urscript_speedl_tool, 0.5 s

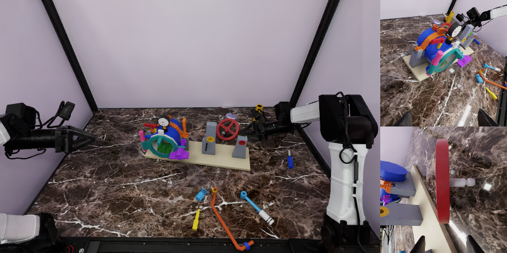R 237 580 629, -88 42 21, 47 81 35, 42. L -338 414 441, 83 37 41, 54 -42 -73, 70. Camera 634, -1 65 76, 100 2 0

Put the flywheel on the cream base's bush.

speedl(in_tool([0.010, -0.001, 0.039, -0.02, 0.03, -0.04]), a=5) # right
rq_move(142) # right
speedl(in_tool([-0.001, -0.002, 0.001, 0.00, 0.00, -0.01]), a=5) # left
rq_move(66) # left
